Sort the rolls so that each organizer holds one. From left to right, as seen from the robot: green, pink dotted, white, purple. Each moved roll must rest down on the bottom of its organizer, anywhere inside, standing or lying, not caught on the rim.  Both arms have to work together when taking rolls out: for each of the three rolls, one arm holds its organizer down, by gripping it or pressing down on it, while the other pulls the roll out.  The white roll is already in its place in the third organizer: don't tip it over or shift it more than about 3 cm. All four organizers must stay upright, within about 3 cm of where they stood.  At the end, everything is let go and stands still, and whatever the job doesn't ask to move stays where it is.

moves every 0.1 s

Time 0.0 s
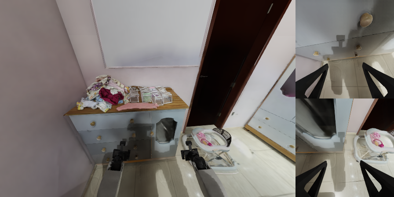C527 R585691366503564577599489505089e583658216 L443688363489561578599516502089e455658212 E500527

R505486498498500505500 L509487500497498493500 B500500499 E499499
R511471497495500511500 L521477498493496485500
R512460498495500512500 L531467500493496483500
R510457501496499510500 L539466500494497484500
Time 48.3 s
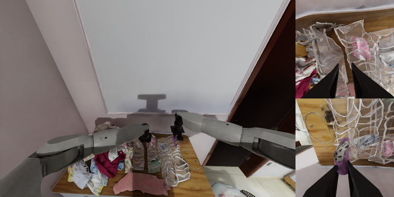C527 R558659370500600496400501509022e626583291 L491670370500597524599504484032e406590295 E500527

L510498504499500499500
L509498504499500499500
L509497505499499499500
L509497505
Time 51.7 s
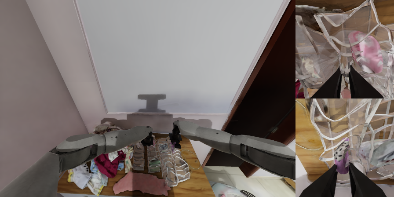C527 R557682370500600496400500509033e620593291 L494683368495599513599507486015e416593299 E500527

R499500500500499500512
hold
hold
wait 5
R501487500
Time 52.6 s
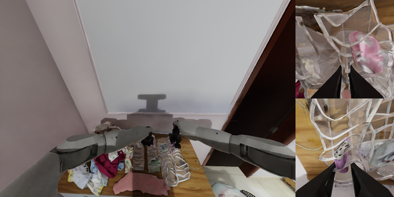C527 R557682370500600496400500508039e620593291 L494683369495599514599507486015e416593299 E500527

R500475500
R495466497500504500500
R494459498501508500500
R488471492501514501500
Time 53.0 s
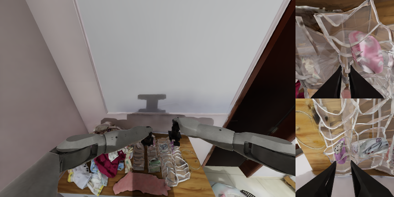C527 R553671369499600496401500515039e622590291 L494683369495599514599507486015e416593299 E500527

R481487485500518501500
R478498479499519501505
R477503475497519501505
R476500476498519501505
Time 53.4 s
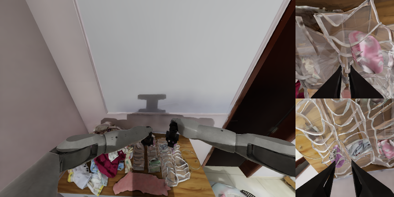C527 R545669362497600496409499542043e623591290 L494683369495599514599507486015e416593299 E500527

R476497480499519501500
R476496479499518501500
R475496479498518501500
R474496479498519501505e494513497
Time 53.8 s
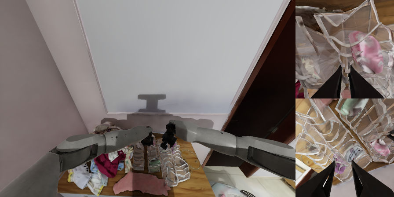C527 R537667355496600497425499566045e622594289 L494683369495599514599507486015e416593299 E500527

R474498478498519501505e493514496
R474500476498518501505
R475500476498518501500
R475498477498518502500
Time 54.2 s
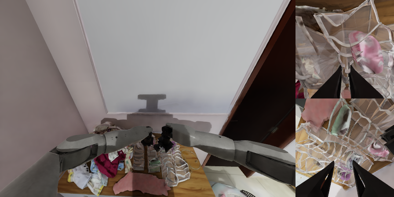C527 R527666347494600497445499584049e619599288 L494683369495599514599507486015e416593299 E500527

R475496479499519502500
R475496478499519501505
R473497478498518501505
R474498479498517501505
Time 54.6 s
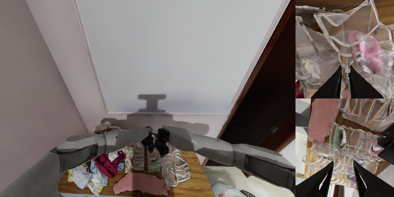C527 R518665340492600498470500595053e616603287 L494683369495599514599507486015e416593299 E500527

R477498482499515502500
R483499486499511501500
R489505490499506501500
R492507493499503501500
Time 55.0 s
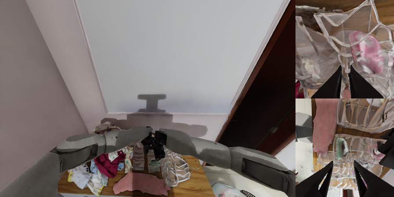C527 R512665335490600499483500598055e613607286 L494683369495599514599507486015e416593299 E500527

R494508494499502500500
R495507495499502500500e492517490
R494505497e491522487
R494509492499502501500
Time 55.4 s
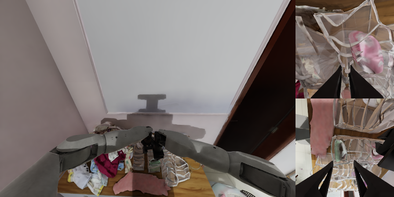C527 R511667335490599500486498599055e611613283 L494683369495599514599507486015e416593299 E500527

R495512489
R496508493
R497502498e494510494
R498497501e495507496
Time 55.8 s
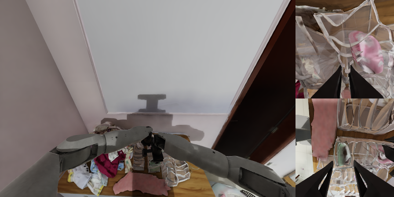C527 R510670334490599500486499599055e609617281 L494683369495599514599507486015e416593299 E500527

R498499498
R499502495
R499501497
hold
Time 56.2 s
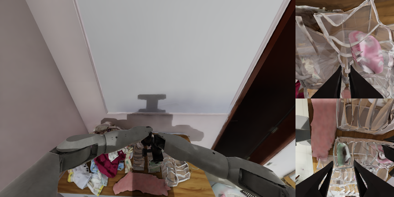C527 R509670333490599499487499599055e609618280 L494683369495599514599507486015e416593299 E500527

hold
R499498499
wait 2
R498508497
R497517495
R498519495
R500516497
R500508505
